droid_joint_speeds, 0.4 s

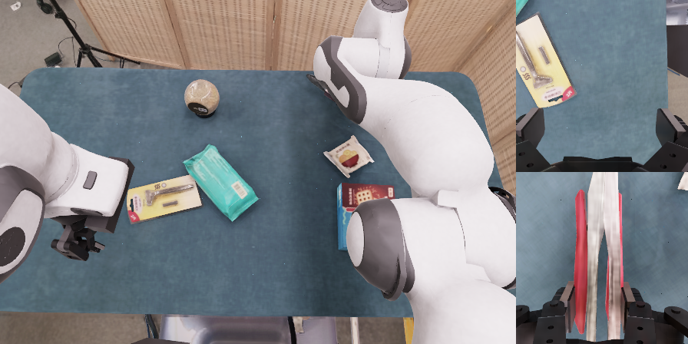R joints 4 62 -2 -59 1 122 81, 783 -204 53, 3 0 -100, -84 54 -3, 31. L joints -1 -40 0 -154 1 111 45, 321 247 303, -5 1 -100, -100 2 5, 85. Camera 228 -11 828, 36 3 -93, 11 -99 1

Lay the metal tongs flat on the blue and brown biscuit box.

[0.00, -0.06, 0.00, 0.04, 0.00, -0.12, -0.01, 1.00, 0.00, 0.00, 0.00, 0.00, 0.00, 0.00, 0.00, 0.00]
